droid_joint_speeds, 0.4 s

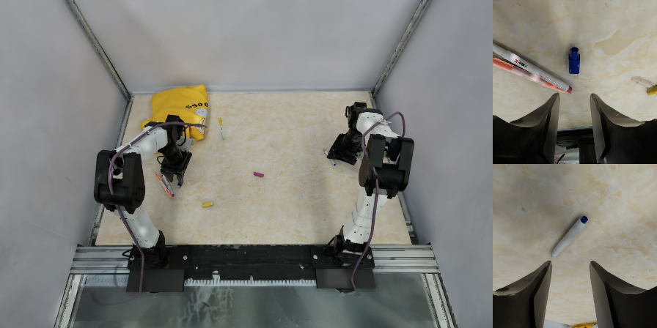R joints -9 112 81 -58 -1 115, 381 -329 53, 0 2 -100, -82 57 1, 43. L joints -8 103 70 -58 -1 7, 278 269 57, -2 1 -100, -26 -96 0, 32. Camera -164 -20 961, 48 3 -87, 0 -100 -3

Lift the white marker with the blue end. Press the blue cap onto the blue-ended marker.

[0.00, 0.00, 0.00, 0.00, 0.00, 0.00, 0.52, 0.00, 0.00, 0.00, 0.00, 0.00, 0.00, 0.64]
